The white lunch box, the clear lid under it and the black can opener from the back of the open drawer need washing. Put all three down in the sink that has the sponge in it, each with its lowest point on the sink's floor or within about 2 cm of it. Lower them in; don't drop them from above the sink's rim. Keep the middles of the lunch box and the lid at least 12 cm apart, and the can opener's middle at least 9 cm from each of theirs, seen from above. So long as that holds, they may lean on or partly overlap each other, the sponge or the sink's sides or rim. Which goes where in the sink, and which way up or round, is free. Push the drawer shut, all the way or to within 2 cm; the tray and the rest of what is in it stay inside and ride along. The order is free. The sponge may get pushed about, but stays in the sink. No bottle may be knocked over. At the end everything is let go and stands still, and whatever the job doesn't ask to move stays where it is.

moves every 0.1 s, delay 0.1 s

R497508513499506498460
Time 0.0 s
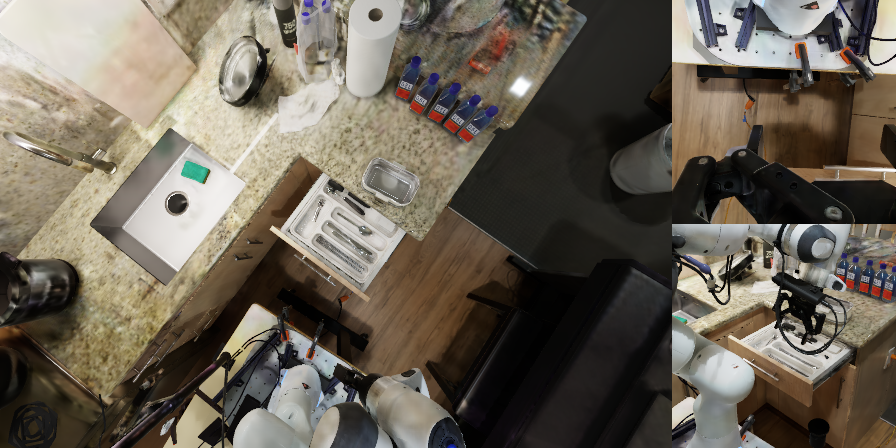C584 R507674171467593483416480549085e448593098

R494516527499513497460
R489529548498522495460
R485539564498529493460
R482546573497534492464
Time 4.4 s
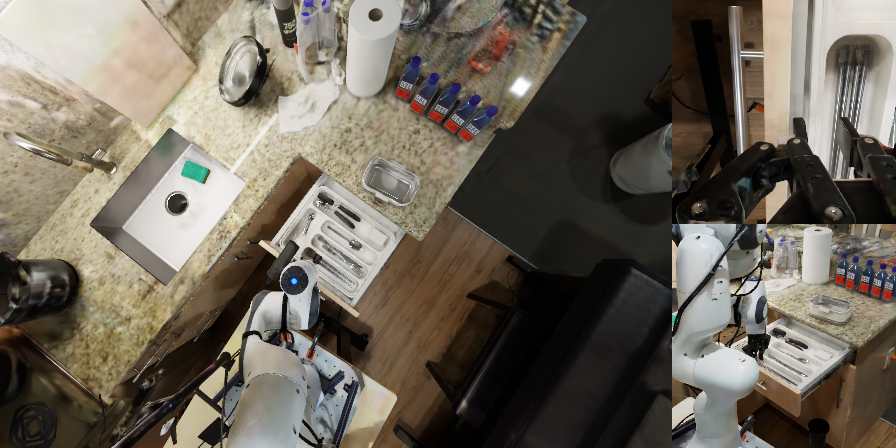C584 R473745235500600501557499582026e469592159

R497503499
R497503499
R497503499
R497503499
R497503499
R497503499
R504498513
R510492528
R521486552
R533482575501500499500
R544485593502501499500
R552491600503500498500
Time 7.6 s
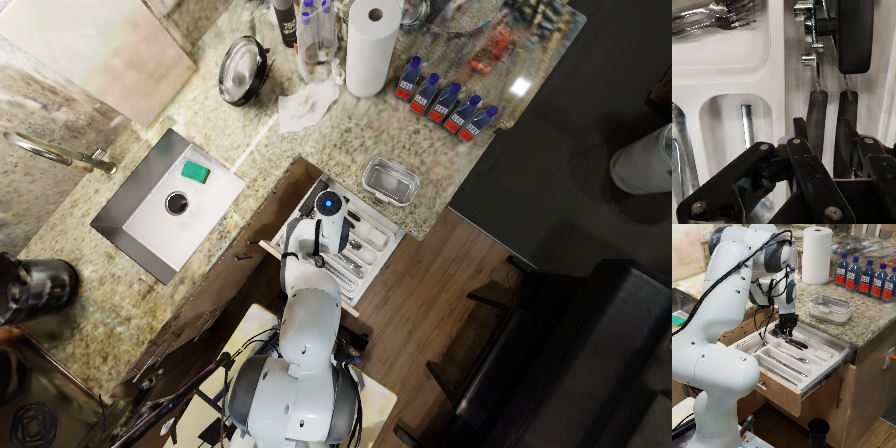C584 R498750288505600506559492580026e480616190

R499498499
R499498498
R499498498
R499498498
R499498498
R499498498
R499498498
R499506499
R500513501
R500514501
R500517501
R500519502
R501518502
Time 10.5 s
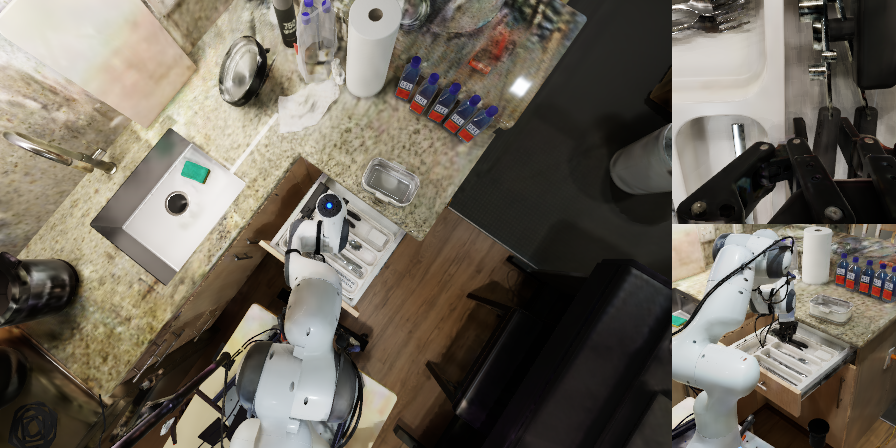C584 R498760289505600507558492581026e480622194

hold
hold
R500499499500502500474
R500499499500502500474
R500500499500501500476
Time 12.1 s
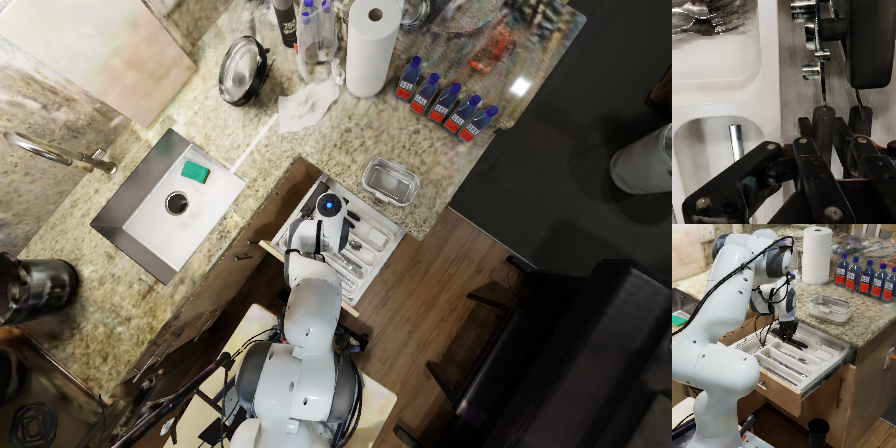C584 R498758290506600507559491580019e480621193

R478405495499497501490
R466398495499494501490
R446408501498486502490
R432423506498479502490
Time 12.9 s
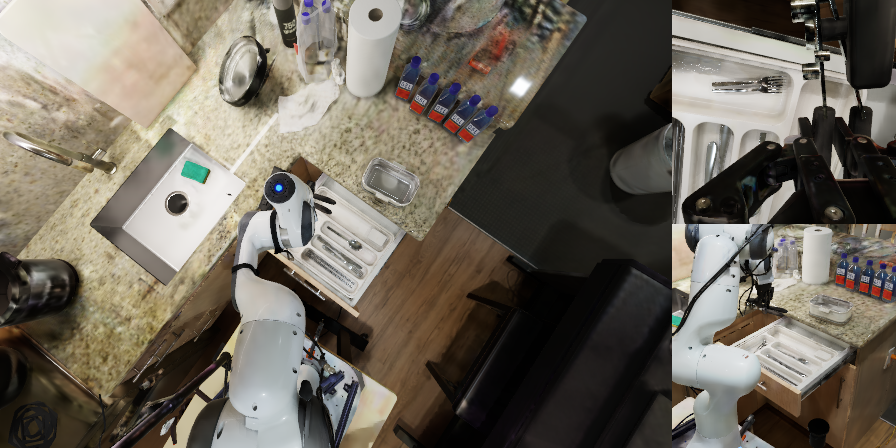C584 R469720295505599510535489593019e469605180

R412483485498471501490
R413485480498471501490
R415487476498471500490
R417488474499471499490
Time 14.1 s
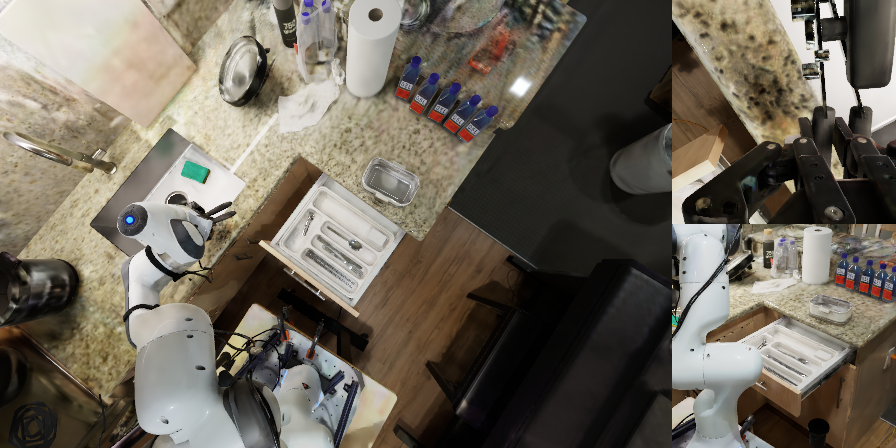C584 R385717276496600509455490589018e448605179

R412497489498472500490
R412498490498472500490
R419514492498474500490
R427529494498476500490
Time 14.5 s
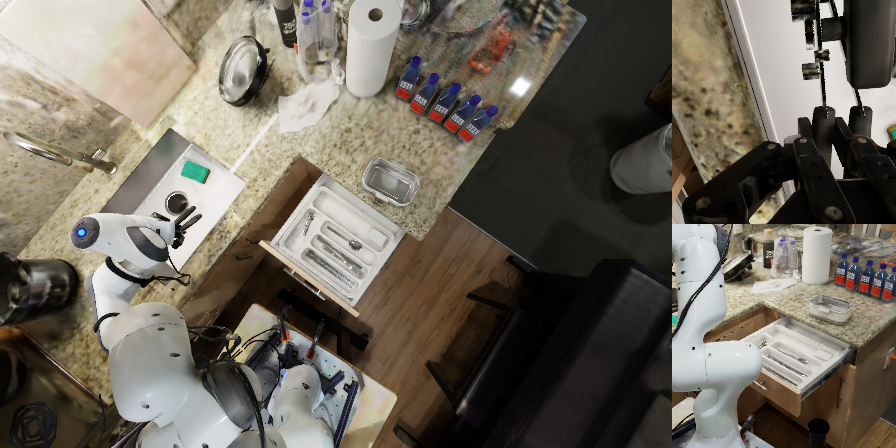C584 R359718269494600508433490574018e440611182

R449550498498482500490
R468564501498488500490
R486572507499493500490
R495574511500495501490
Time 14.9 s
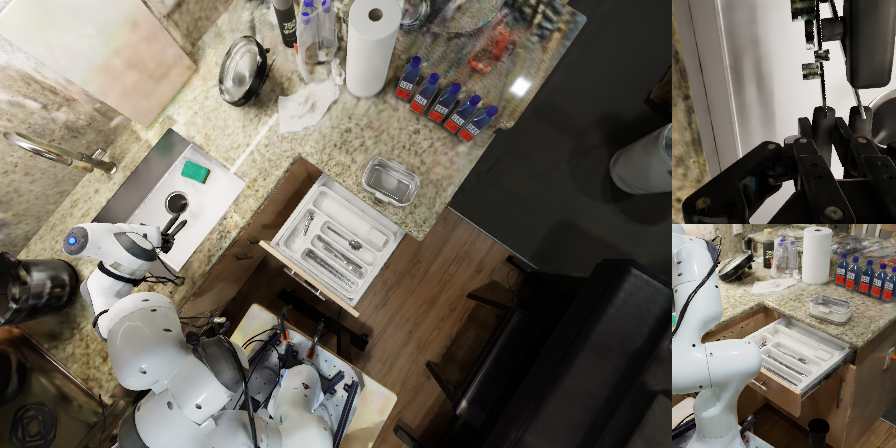C584 R343734263495600505422493562018e431623188

R498569511501497502490
R497564511501497502490
R496550510501498502490
R495538511501498502490
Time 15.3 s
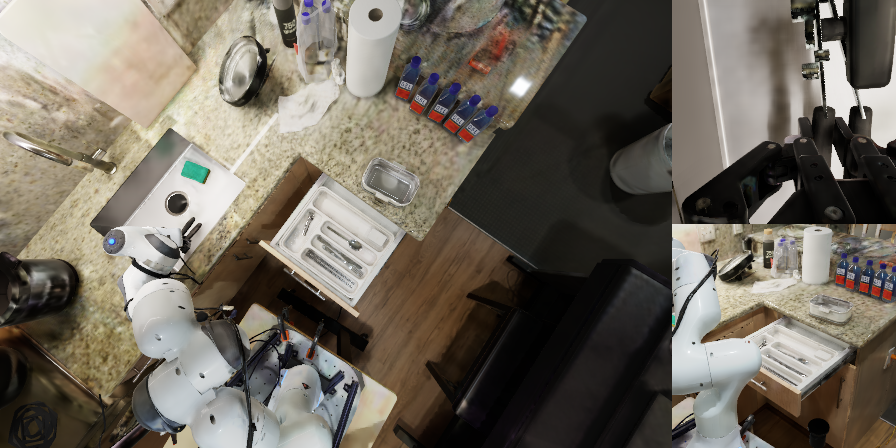C584 R344758262495600504421494561018e427634193

R494524512502498502490
R494514512502499502490
R495504512
R495498512
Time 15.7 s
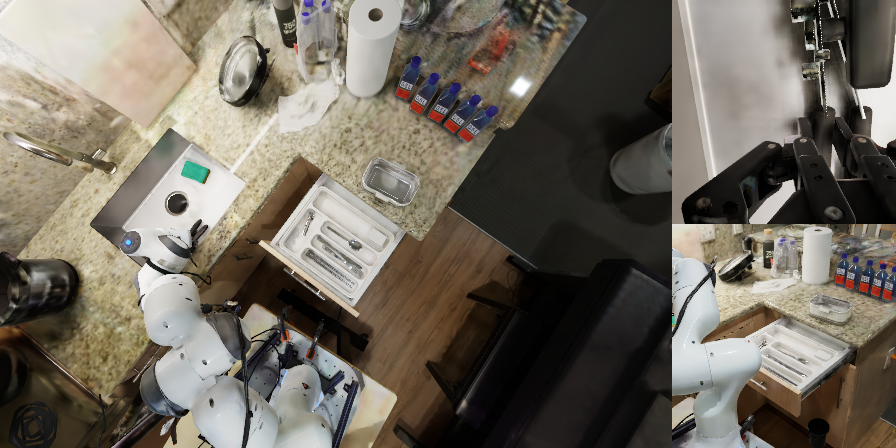C584 R344769262494600504421493560018e425641195

R496495511502499501514
R496495511501499501510
R497495511501499501510
R497495510
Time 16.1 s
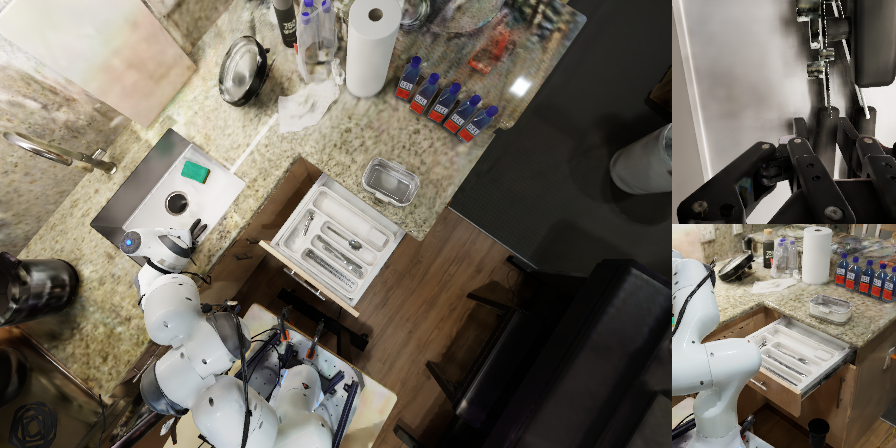C584 R344769263494600504421493560027e424641195

R498497508
R500500504
R500501502
R501502500
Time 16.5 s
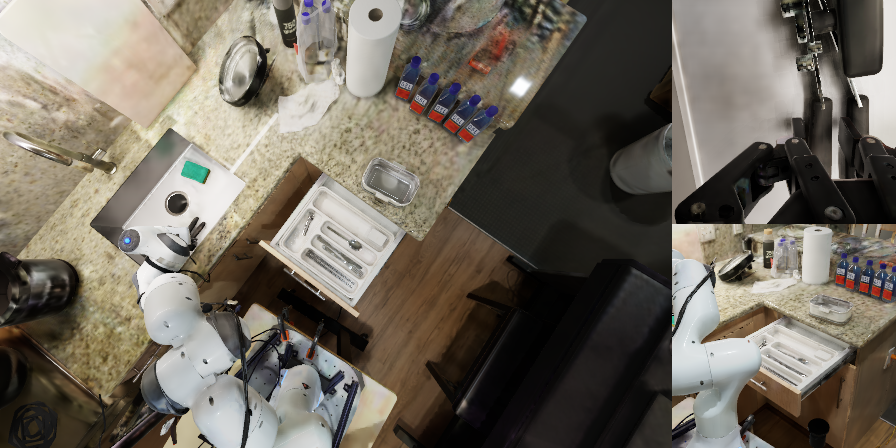C584 R343767265493600506420491560028e424642195

hold
R501500498
R501499498
R501499498
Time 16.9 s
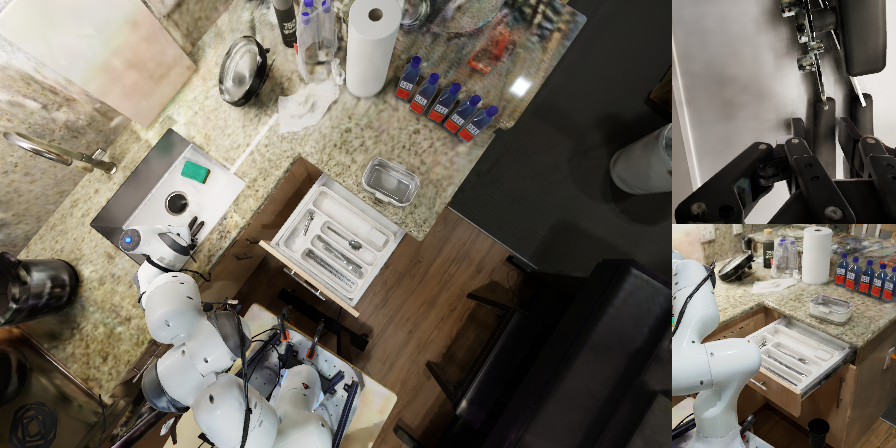C584 R343768266493600505420491559028e424642195

R501499498
R501499498
R501499498
R500499498
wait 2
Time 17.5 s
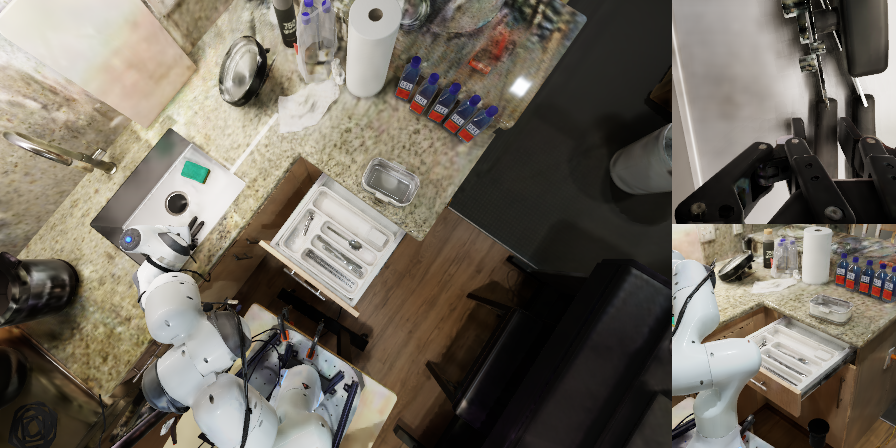C584 R343768265493600505420492560028e424642195

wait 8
R502485499
R503472499
R504448498
R505430497
R508416495
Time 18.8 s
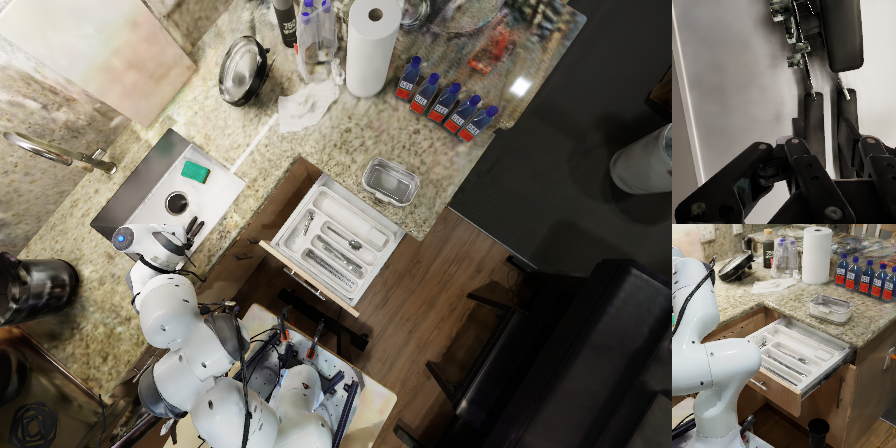C584 R342760266493600505420491560028e425638194

R510409493
R523412490500504499522
R535416487500508499522
R558438481500515499520
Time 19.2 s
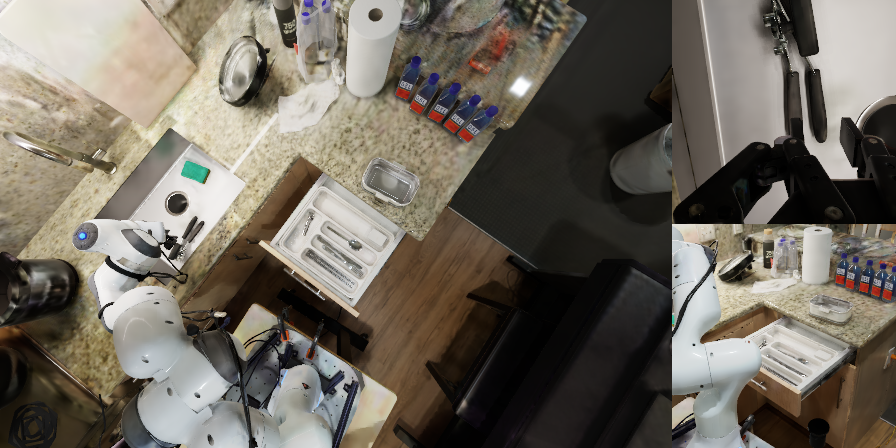C584 R342734266492600505421491561035e429624188

R577456477500522498511
R592480472500528498500
R599495469500532498500
R599506468502533499500
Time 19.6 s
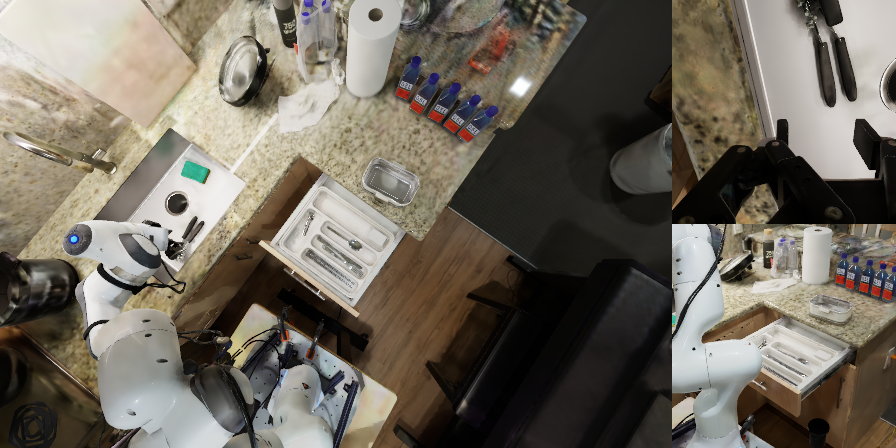C584 R360719262495600504434494575051e439608178

R597512467503534499500
R592520464504533499500
R586526461504533500500
R577535457504531500500
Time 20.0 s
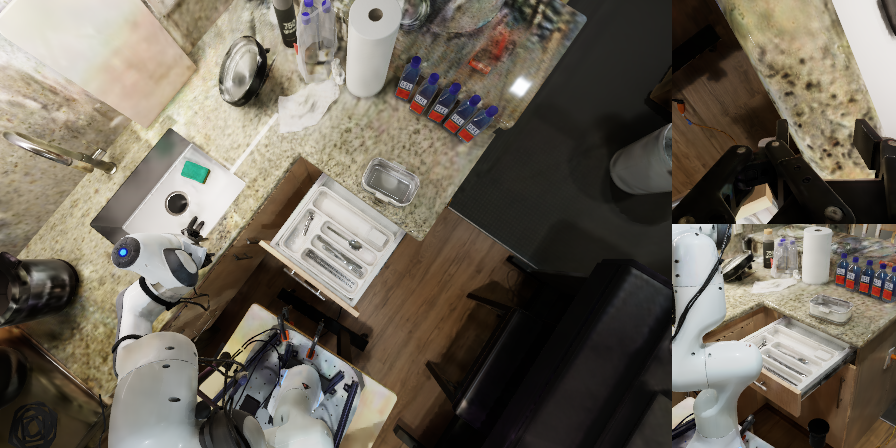C584 R388724254499600503460497592051e447598168

R569542455504530501500
R560550454504528501500
R554555454504526501500
R551557455504525500500
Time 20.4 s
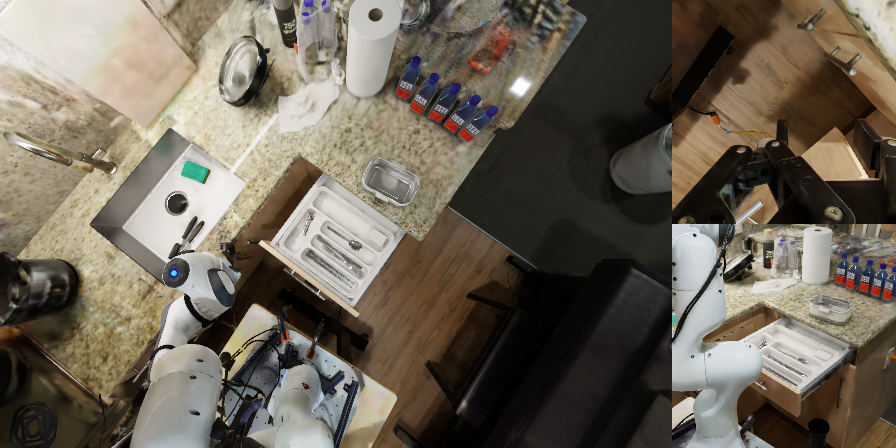C584 R408738241502600503488498599051e451595163

R549558456505524500500
R550552458504522500500
R551545459504519501500
R552529465503515501500
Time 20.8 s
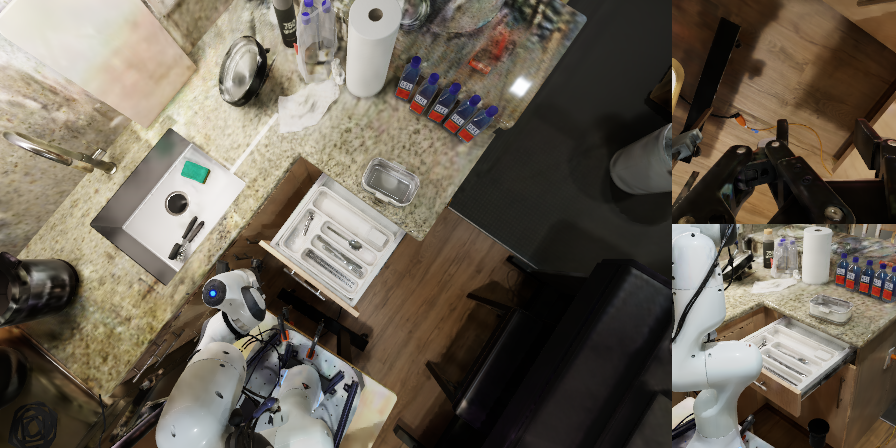C584 R426754227505600503512496599051e452596166

R551516470503512502500
R543506483503507502500
R535500493504504502500
R526497504504501503500
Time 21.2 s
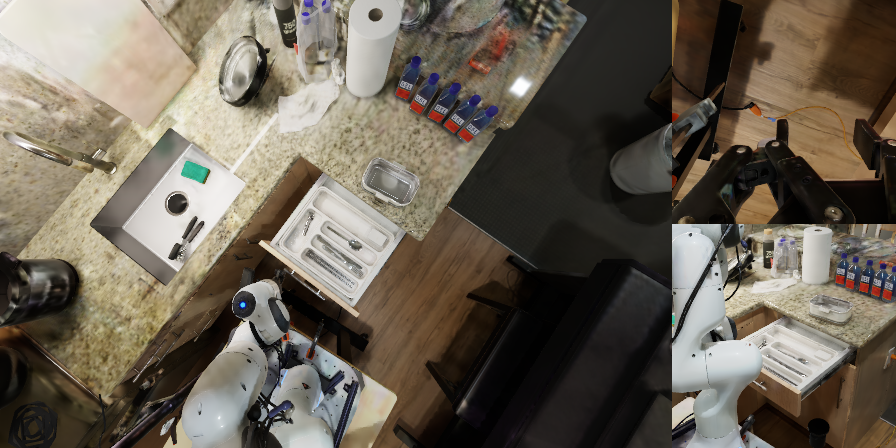C584 R443761218506600502524496597051e454597168

R522495510504500503500
R522495522506500502500
R524496533508501500500
R533497550511503498500
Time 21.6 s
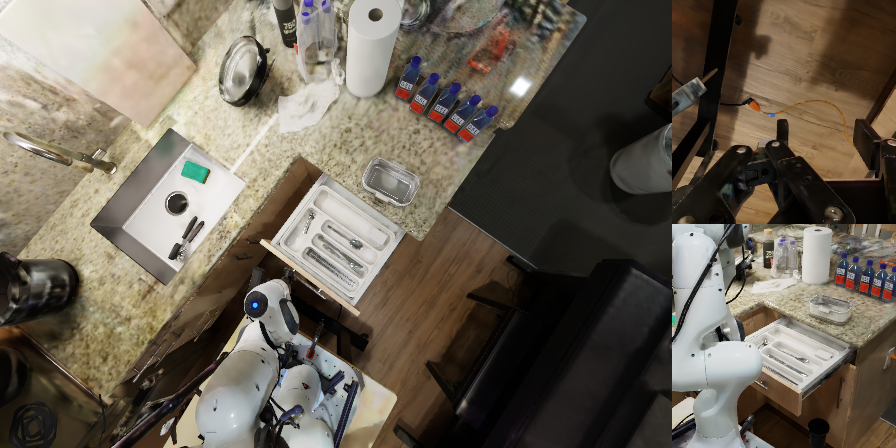C584 R450761219506600503526495596050e456597169

R541499565514504497500
R547501576516506496500
R551503583517507495500
R552505585517508495500
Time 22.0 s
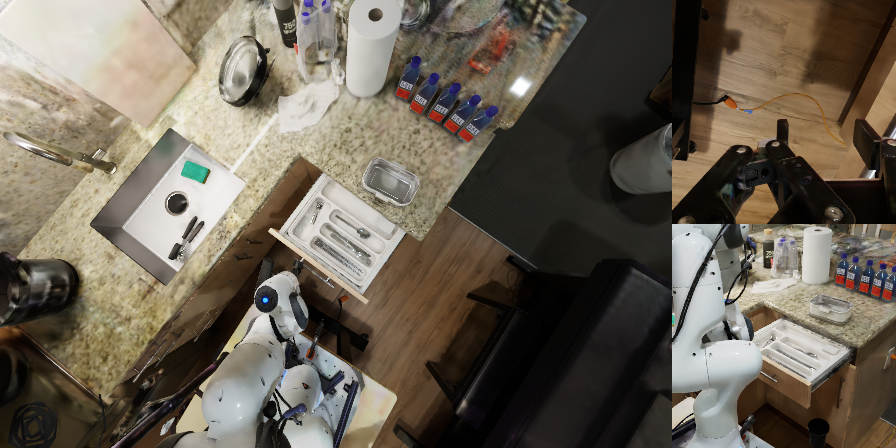C584 R460760231509599512530486594050e455599172

R551506585516508494500
R550506584516508494500
R549507583516508494500
R548507582517507494500
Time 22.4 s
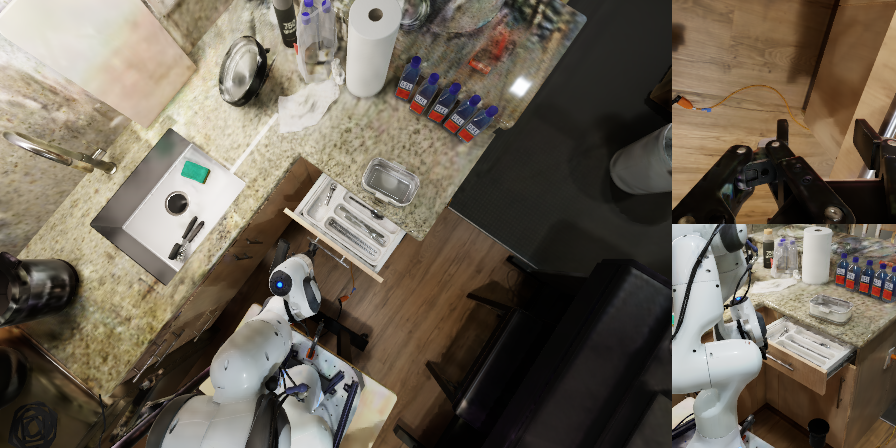C584 R475760251516596523536472589051e453606181

R548508581517507494500
R549508581517507494500
R549508581517507494500
R549508580517507494500
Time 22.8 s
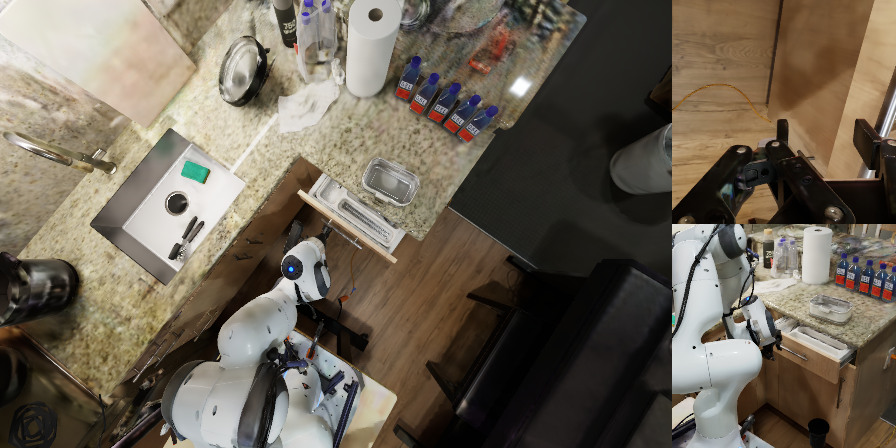C584 R489761270524591533541459582051e450616190

R550508580517506494500
R544507572515505495500
R540506565514504495500
R535505557512503496500
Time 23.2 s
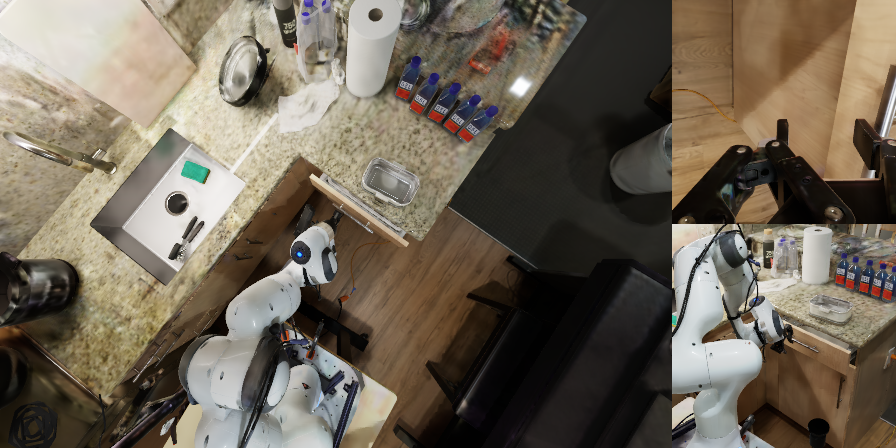C584 R500762287532586540544449574050e450626197

R531504550511502497500
R522503537509501498500
R513503525507500499500
R504505515506499500500
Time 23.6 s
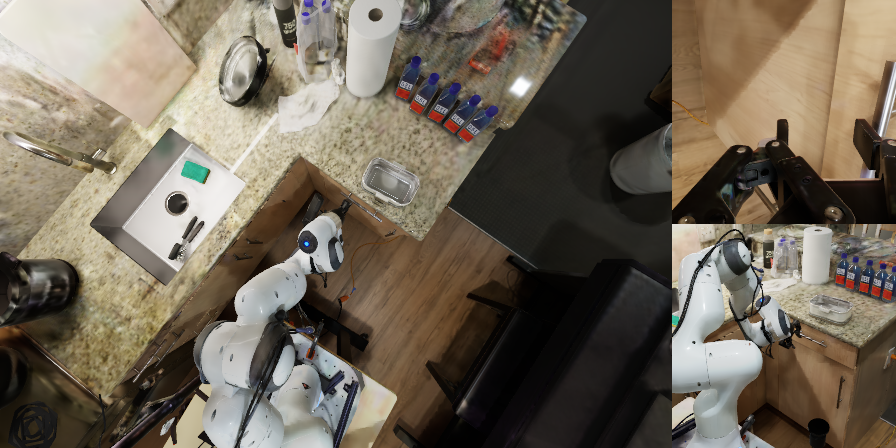C584 R508762298536582545545443569051e451634201

R497507510504499501500
R496507507504499501500
R497507505503499501500
R498505503
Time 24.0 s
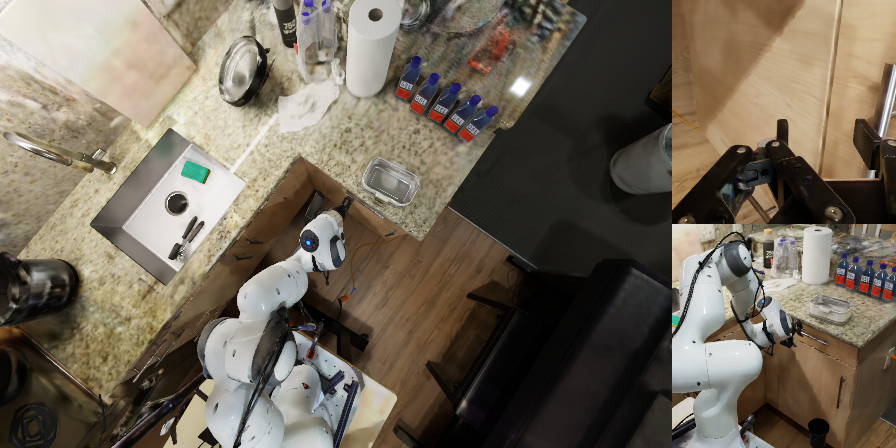C584 R509762300536580547544441567051e451636202

R499503501
hold
hold
R500498500
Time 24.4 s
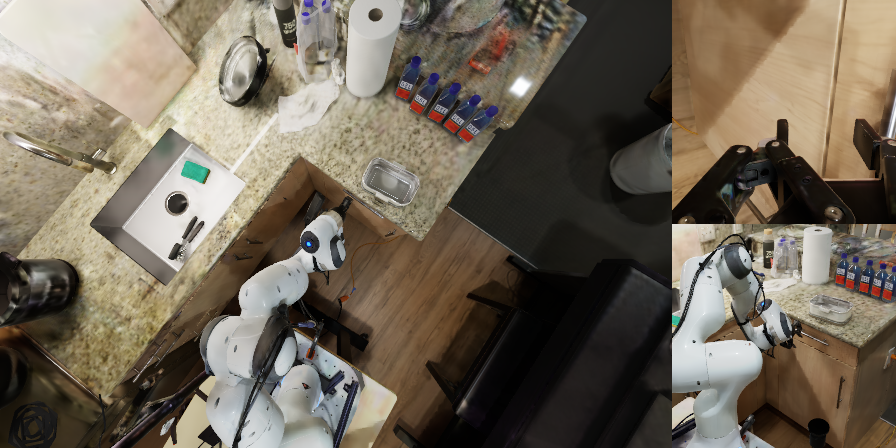C584 R509764301536580549544440566051e451638203

R499498499
R499499499
R498499498
R498499498
R499499498
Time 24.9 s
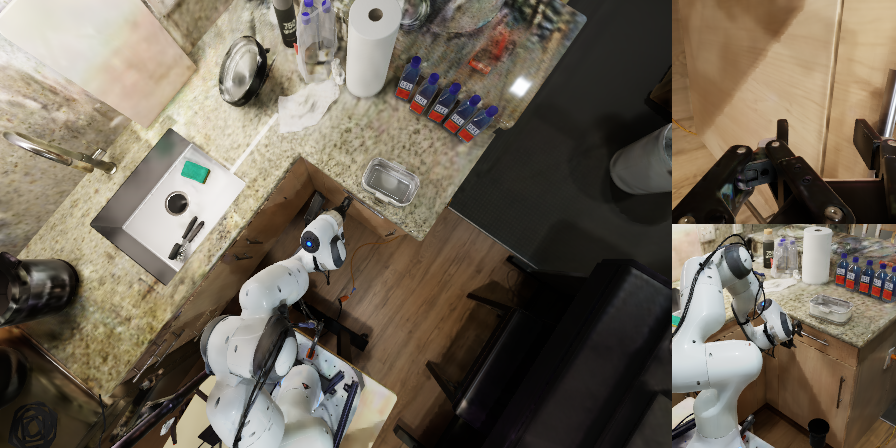C584 R509763301536580549544440566051e451638203

R499499498
R499499498
R499498499
R499498499
R495488489
R492480478
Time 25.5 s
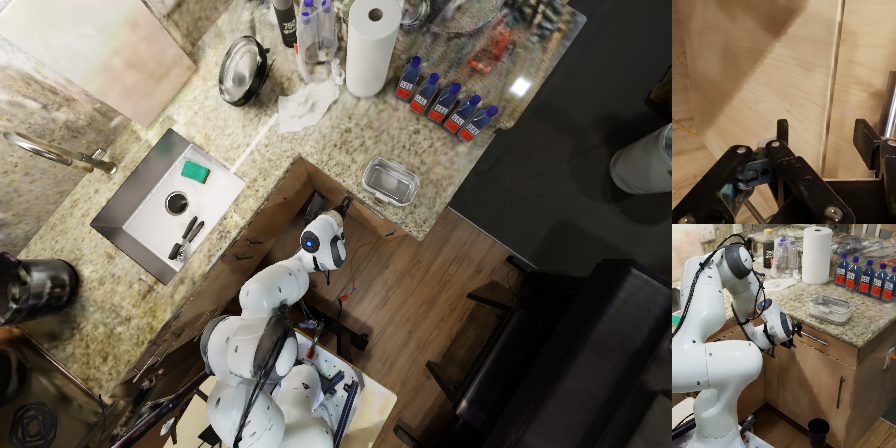C584 R509763301535580549544440566051e451637203

R492459470497499501500
R493441465495498502500
R500423467492497503500
R507413469490497504500
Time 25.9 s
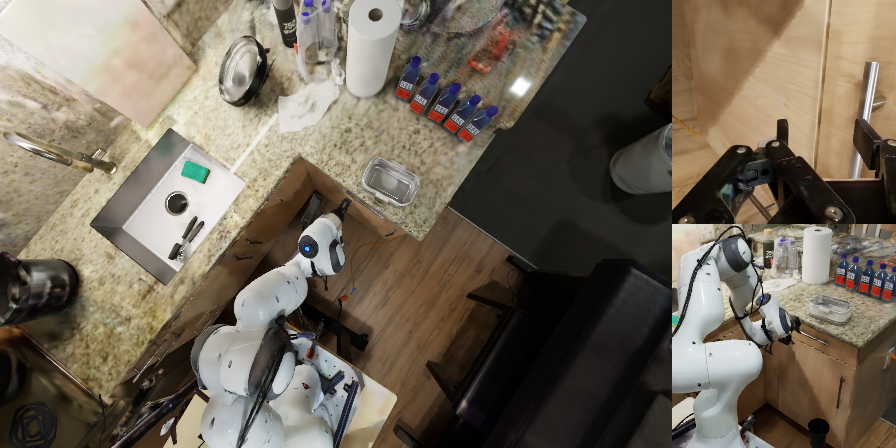C584 R507754297533580549545441567051e453627198

R510408471488496506500
R510408472487496507500
R514411475487495507500
R518415478487494507500
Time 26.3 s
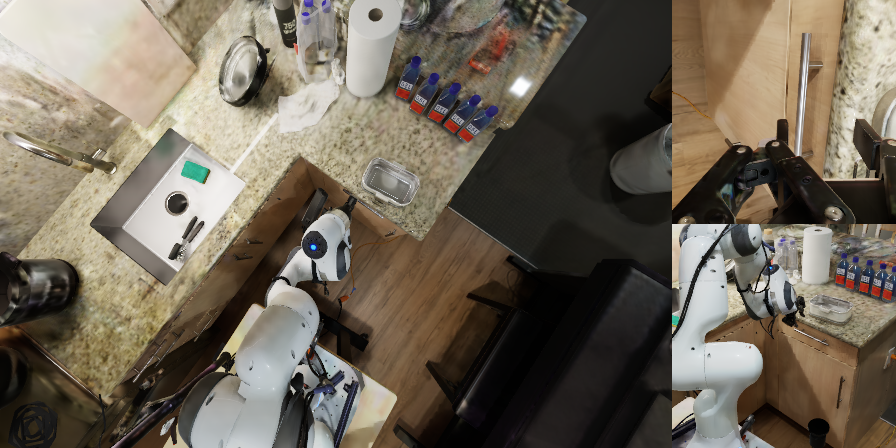C584 R511727293528586543546449572051e463606182

R532436489487494508500
R546456502486494509500
R551485514488495508500
R551507523490496507500
